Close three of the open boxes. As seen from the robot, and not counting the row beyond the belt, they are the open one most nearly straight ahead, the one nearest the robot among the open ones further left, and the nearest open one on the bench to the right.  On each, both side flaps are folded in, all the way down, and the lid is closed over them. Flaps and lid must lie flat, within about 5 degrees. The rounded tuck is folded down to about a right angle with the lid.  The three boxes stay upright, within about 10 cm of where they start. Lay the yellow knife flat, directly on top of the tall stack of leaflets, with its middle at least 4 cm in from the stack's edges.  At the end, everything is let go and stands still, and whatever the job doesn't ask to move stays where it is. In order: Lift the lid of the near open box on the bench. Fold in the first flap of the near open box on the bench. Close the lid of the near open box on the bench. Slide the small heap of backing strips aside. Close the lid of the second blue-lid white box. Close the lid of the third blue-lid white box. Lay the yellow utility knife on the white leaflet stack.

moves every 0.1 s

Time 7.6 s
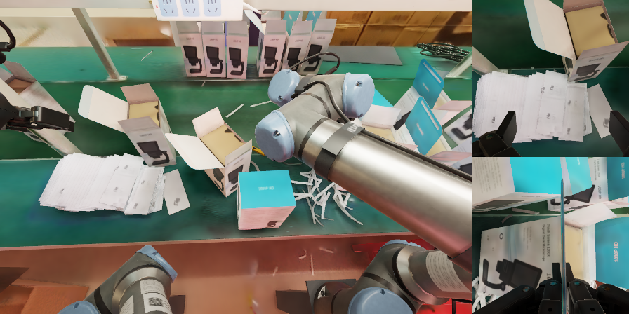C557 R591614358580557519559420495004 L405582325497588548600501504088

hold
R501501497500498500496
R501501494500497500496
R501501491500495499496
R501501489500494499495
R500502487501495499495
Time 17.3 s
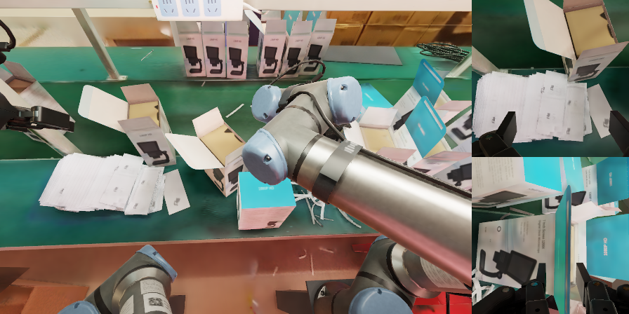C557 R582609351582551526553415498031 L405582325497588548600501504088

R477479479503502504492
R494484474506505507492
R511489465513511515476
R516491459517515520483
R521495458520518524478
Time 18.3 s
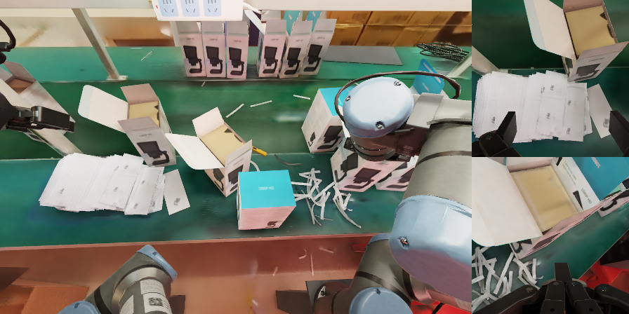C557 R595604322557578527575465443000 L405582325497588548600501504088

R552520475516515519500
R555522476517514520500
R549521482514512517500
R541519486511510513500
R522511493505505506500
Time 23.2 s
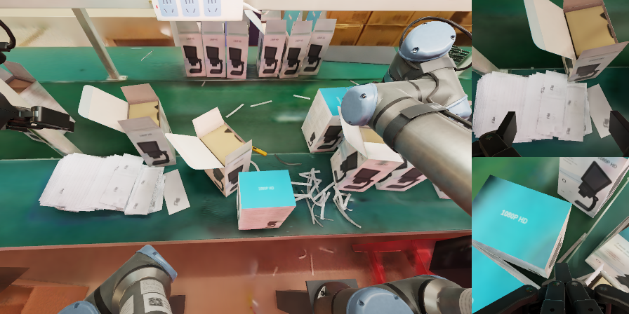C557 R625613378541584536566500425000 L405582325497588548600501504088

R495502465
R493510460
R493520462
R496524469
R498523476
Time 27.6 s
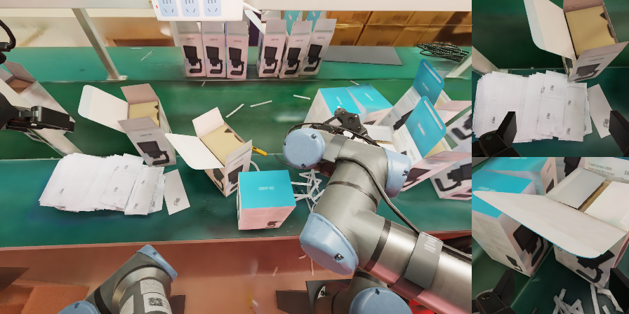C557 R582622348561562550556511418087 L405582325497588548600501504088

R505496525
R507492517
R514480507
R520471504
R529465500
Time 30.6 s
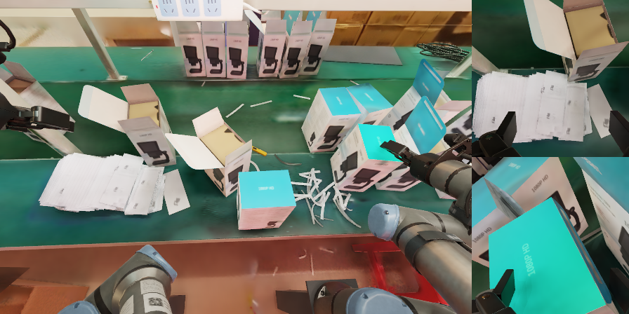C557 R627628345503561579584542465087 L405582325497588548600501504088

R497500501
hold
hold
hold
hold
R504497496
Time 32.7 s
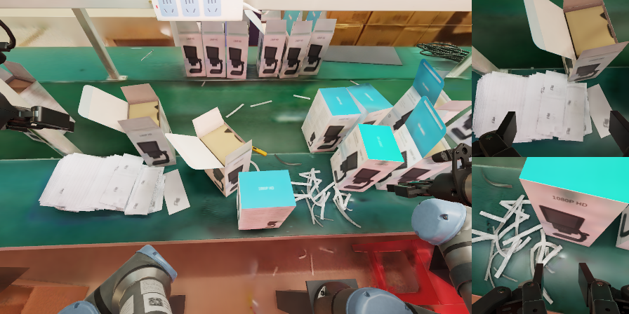C557 R620634315483589542597507525035 L405582325497588548600501504088

R484543487489480491500
R483552487489481491500
R481562487490482492500
R481566488491482491500
R483558491492486493500
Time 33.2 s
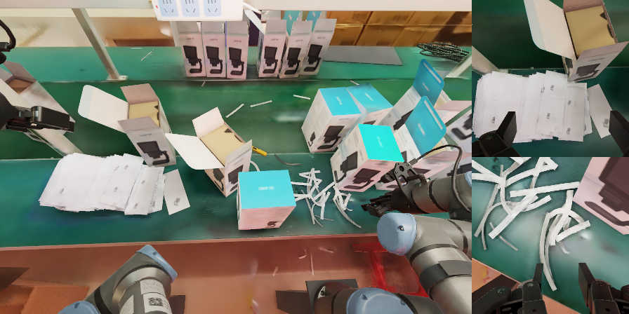C557 R612659309486597522586500552035 L405582325497588548600501504088

R486548493494489495500
R493526497497495498500
R497512498498497499500
hold
hold
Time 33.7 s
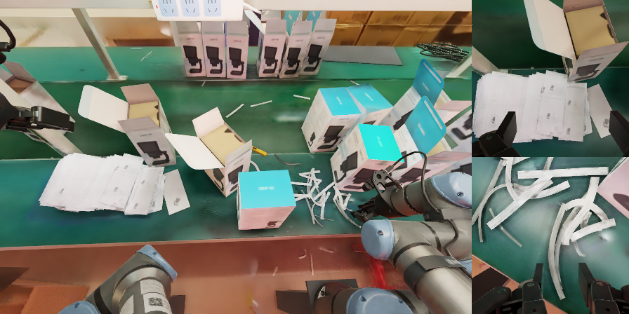C557 R609668308488598517582500558035 L405582325497588548600501504088

hold
hold
R497517498500502500500
R494534497500503500500
R493542498500503500494
R495535502500501500494
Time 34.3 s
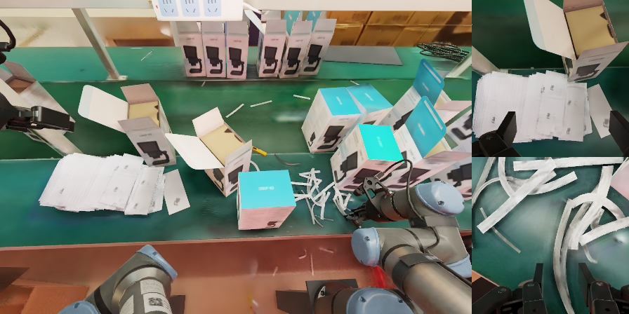C557 R607679308488598518583500555032 L405582325497588548600501504088

R497523502500500500489
R498515501500500500494
R499507500500500500471
R500504500500500500476
R500502499500500500476
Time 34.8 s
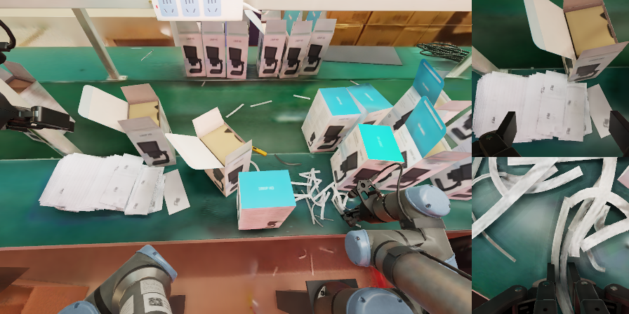C557 R607684309488598518583500556014 L405582325497588548600501504088

R500501499500500500486
R500501499500500500486
R500500499499500500487
hold
R500500497
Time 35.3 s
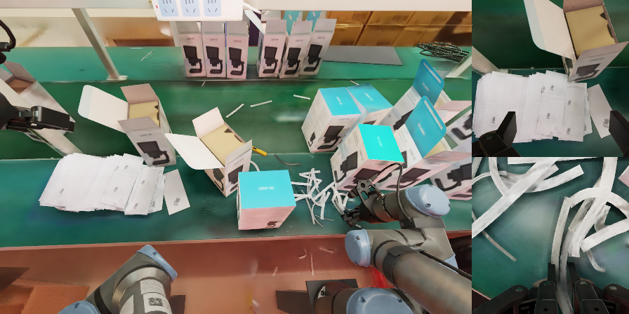C557 R607684309488598517583500556013 L405582325497588548600501504088

R500500495500501500490
R500500490500504500490
R501500487500506500490
R499499489500510500490
R498500493500514500490
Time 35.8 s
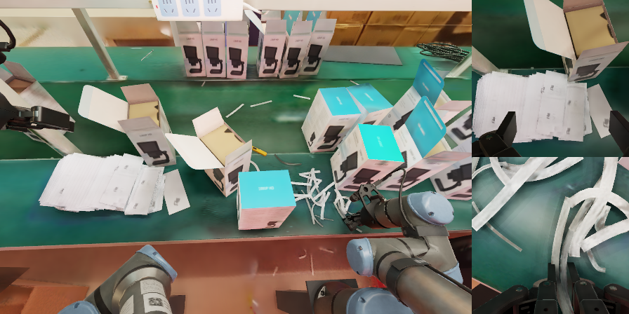C557 R607684305490598519588500548013 L405582325497588548600501504088

R496500497500518500490
R496501500500521500490
R495500503500522500490
R495500504500522500490
R495500505500520500490
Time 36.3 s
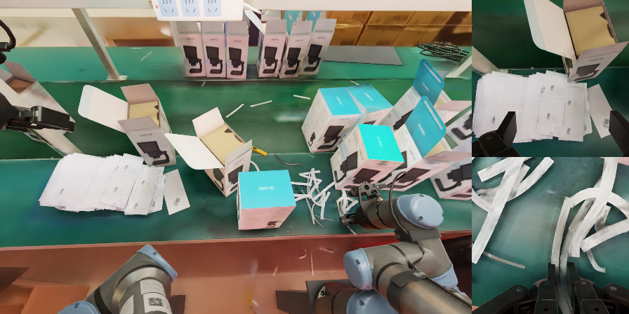C557 R605684306496598521599500517013 L405582325497588548600501504088

R496501505499519500490
R497502505499515500490
R497501504499512500490
R498500502500506500490
R500500500500500500490
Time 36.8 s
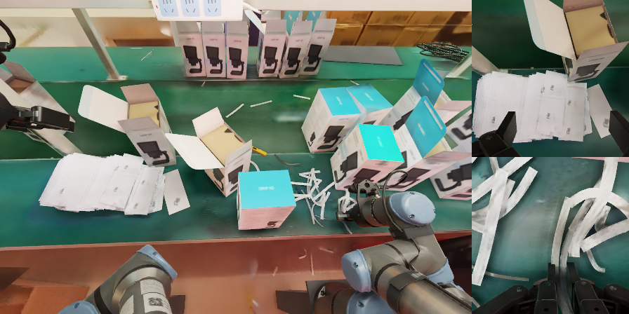C557 R603684307500598521600500500013 L405582325497588548600501504088

R500500500500500500490
R502499498500496500490
hold
hold
hold
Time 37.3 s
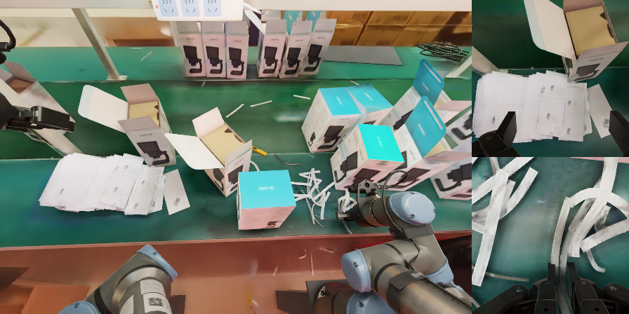C557 R604684307500598521600500502013 L405582325497588548600501504088

R500500499500500500516
R500499499500500500516
R500497500500500500518
R500494500500500500510
R500474503497500500505
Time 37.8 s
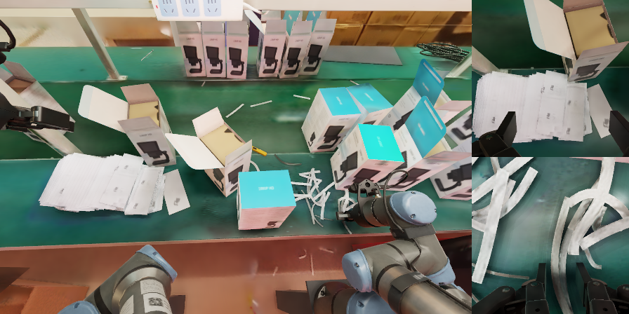C557 R604682307500598520600500502030 L405582325497588548600501504088

R500456504495500500500
R500436504495500500513
R500431501498500500510
R500453501500500500509
R500480501
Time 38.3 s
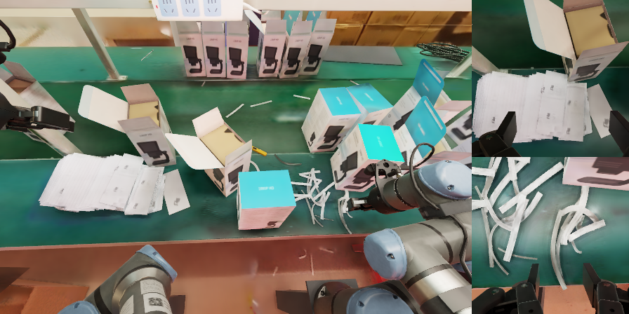C557 R604659308500599516600500502044 L405582325497588548600501504088

hold
hold
hold
R487489504500495502519
R474479509501490505519
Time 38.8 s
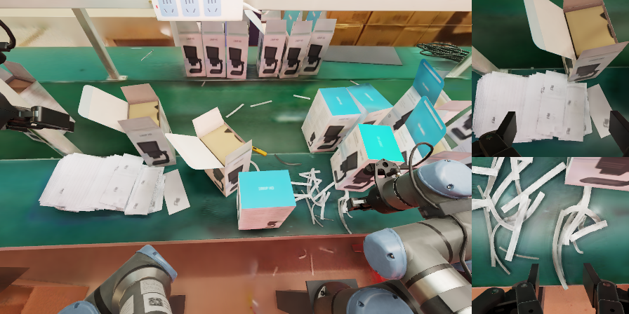C557 R602657309498599515600501505050 L405582325497588548600501504088

R453462517504483508540
R442455521506480509529
R433448525511480508525
R432449526514481507514
R430449528520484508500
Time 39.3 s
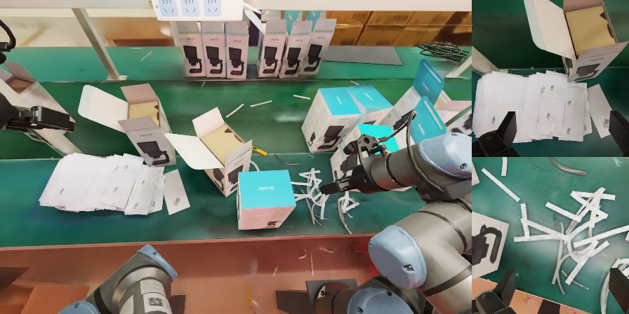C557 R574637319480594527593510535087 L405582325497588548600501504088

R429448529522484508500
R429454527523486508500
R431461525522486507500
R435473521519486507500
R439482518515486506500
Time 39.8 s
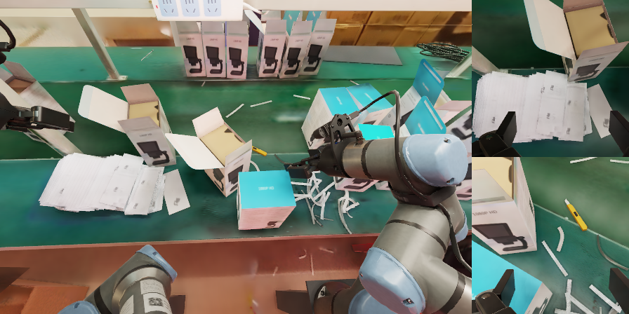C557 R543619330460578549581505558087 L405582325497588548600501504088

R443490514512486504500
R445492513510486504500
R456496509508488503500
R465498506505490502500
R481498502503495501500
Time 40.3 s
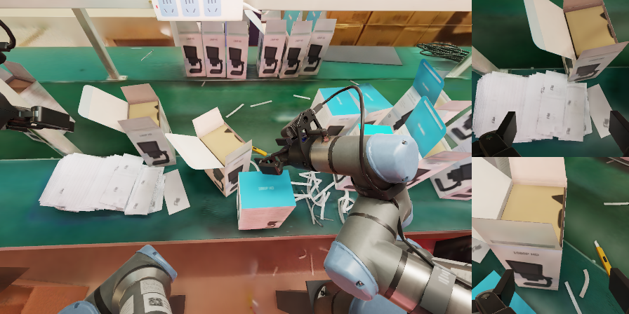C557 R523616335447569550569500572087 L405582325497588548600501504088

R492499501
R499498500
hold
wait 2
R488504513
R477508526
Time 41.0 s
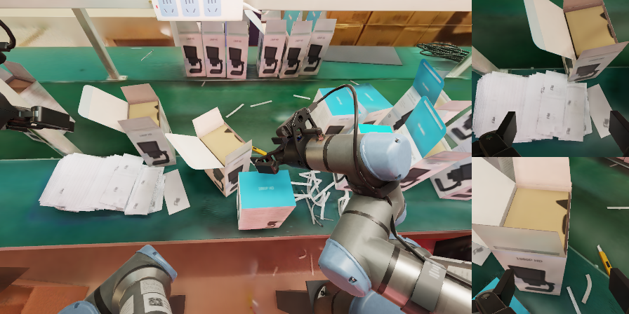C557 R519617337447568550569500573087 L405582325497588548600501504088

R469509536
R470506535
R473507533
R475509530
R481514524
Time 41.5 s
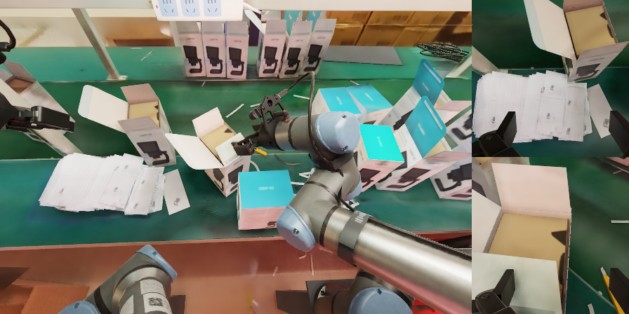C557 R507621352447568550569500573087 L405582325497588548600501504088

R484517519
R492515510
R496510505
R500506500
R500508500
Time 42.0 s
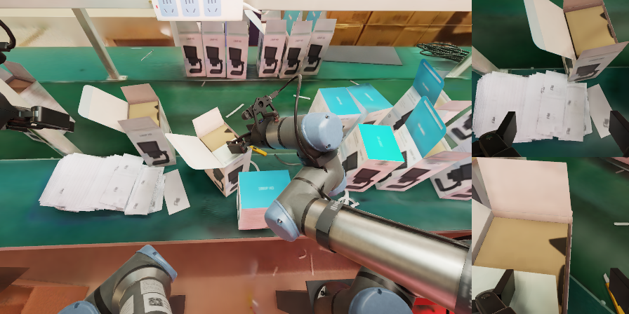C557 R504626356447568550569500573087 L405582325497588548600501504088

R500507500
R500507500
R496494505
R492481510
R487467520
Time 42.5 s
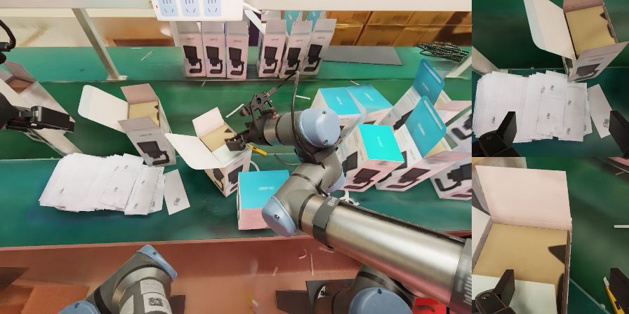C557 R502623358447568550569500573087 L405582325497588548600501504088

R485461526
R480460534
R476464538
R473477542
R471487544
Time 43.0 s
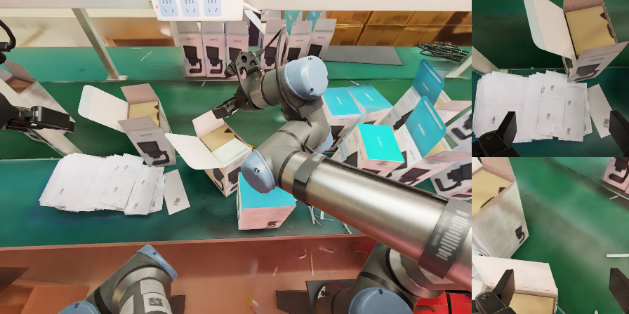C557 R492608374447568550569500573087 L405582325497588548600501504088

R472503541
R472511537
R482521523
R490524512
R503516497
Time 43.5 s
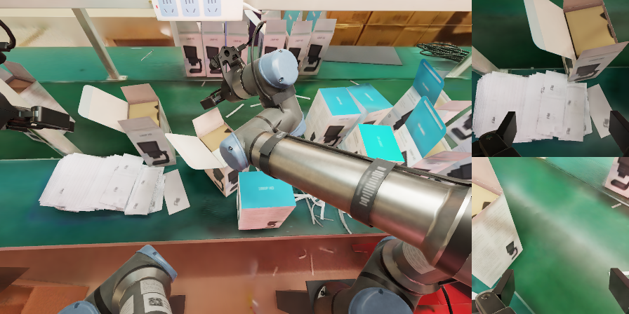C557 R483614386447568550569500573087 L405582325497588548600501504088

R509507489
R515497482
R516495479
R519502471
R520509463
